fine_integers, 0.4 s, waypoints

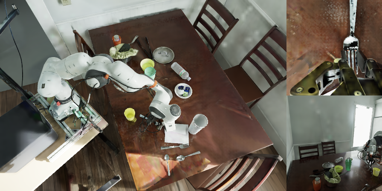R 349 -576 17, -6 20 -98, 95 30 0, 25. Camera -47 -800 1296, 33 32 -89, 71 -71 1
34944,-57615,1691,-17478,-23953,-1921,2493

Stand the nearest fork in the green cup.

37896,-53895,11973,-20354,-23229,1538,3
